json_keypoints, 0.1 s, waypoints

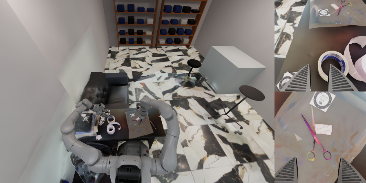R 493 -105 84, 0 0 -100, 77 -64 0, 97. L 561 308 88, 12 -56 -82, -98 -21 0, 44. Camera -118 -26 1244, 68 -1 -73, 2 -100 3
{"right": {"points": [493.0, -105.0, 204.1, 448.1, -67.5, 84.0, 538.1, -142.9, 84.2]}, "left": {"points": [546.1, 375.3, 186.5, 529.1, 301.5, 88.0, 592.0, 315.1, 88.0]}}

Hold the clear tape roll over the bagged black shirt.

{"right": {"points": [493.2, -107.2, 203.4, 447.4, -68.4, 83.9, 537.9, -143.7, 82.9]}, "left": {"points": [546.3, 373.5, 182.4, 528.6, 299.6, 84.0, 592.6, 313.0, 84.1]}}
